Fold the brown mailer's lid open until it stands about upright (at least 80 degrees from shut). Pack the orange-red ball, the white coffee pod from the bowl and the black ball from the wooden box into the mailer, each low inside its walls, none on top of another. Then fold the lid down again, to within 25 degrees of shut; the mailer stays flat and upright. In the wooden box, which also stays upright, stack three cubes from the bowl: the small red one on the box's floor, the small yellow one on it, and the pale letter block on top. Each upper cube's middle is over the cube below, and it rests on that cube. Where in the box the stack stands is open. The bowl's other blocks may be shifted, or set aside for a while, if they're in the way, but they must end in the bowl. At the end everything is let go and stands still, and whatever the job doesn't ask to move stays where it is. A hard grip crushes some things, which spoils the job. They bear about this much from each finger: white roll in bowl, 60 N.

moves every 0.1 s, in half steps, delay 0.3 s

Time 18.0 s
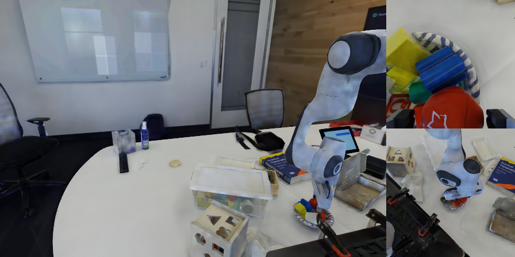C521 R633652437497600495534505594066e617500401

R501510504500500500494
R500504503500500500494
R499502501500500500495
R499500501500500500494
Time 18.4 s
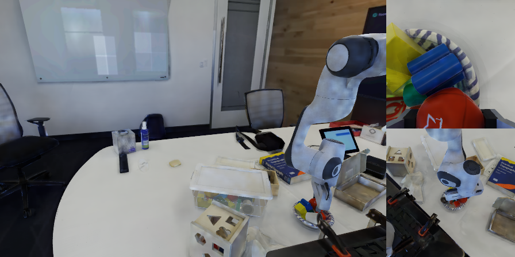C521 R633654437497600496535505594055e617502402

R499500501500500500495
R499500501500500500495
R503476497500500500507
R508452494
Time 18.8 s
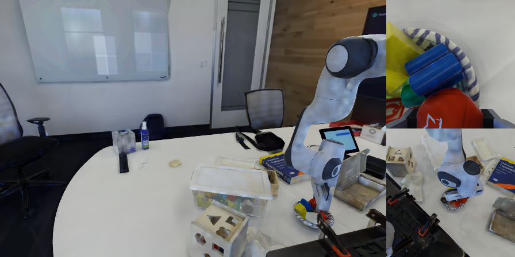C521 R633654438497600496535505594050e617503402

R523424494501506501500
R537400491503512503500
R573406482503522506500
R600422472504528510500
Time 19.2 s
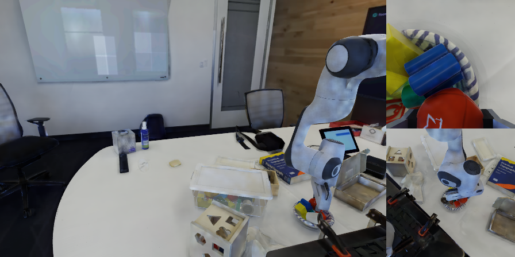C521 R633654438497600496535504594049e617502402

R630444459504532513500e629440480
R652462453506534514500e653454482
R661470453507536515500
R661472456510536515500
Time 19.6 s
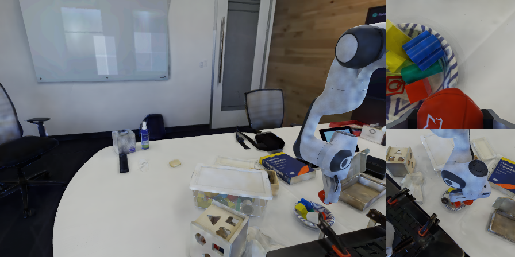C521 R645645439498600501544500590049e624495400

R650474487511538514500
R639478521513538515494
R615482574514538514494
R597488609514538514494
